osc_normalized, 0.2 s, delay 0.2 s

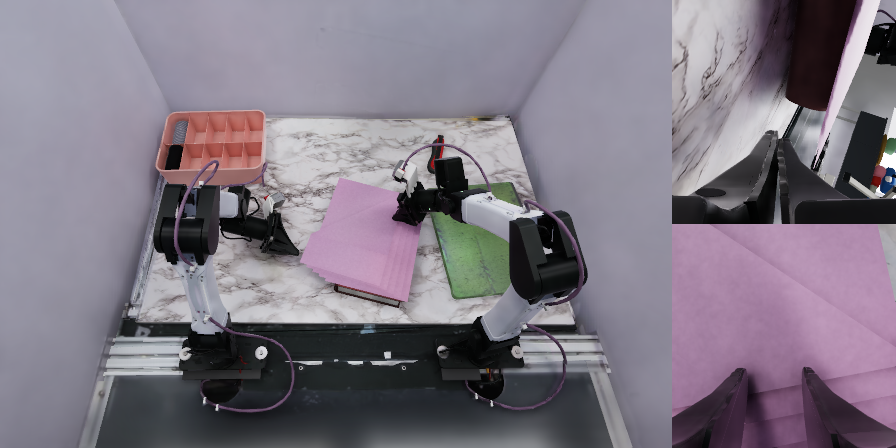R 358 -130 82, 36 71 -60, 88 -48 -4, 31. L 261 147 46, -6 -91 -41, 0 -41 91, 0. Camera -175 52 946, 49 -2 -87, -1 -100 1

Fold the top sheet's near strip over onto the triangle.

[0.000, -0.004, 0.000, 0.000, 0.000, 0.000, 0.32, 0.014, 0.001, 0.027, 0.007, 0.002, 0.001, 1.00]
